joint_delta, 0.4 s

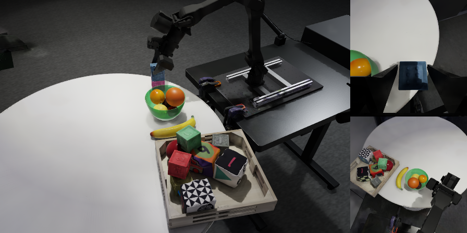R joints -18 101 79 -34 1 1, 429 -145 105, 52 -18 -84, -34 -94 -1, 66. Camera 822 775 741, -35 -65 -67, -88 47 0

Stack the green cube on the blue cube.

R500486503483500500511
